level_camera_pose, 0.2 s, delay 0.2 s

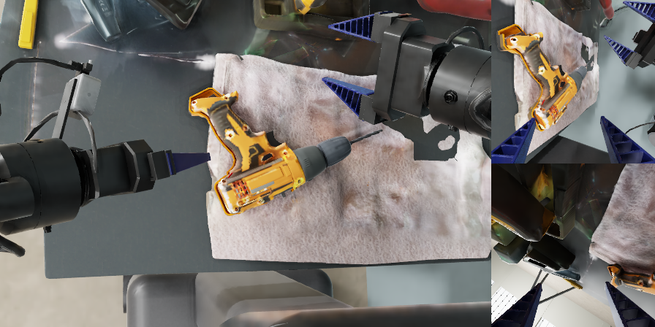R 251 710 196, -52 75 41, 3 50 -87, 68. L 61 712 58, 84 48 24, 49 -87 4, 70. Camera 846, 19 98 7, 98 -19 0
R563678299448575541503550413068 L515678264584548524549413504070

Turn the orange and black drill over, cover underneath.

L514679264583550524550414504070
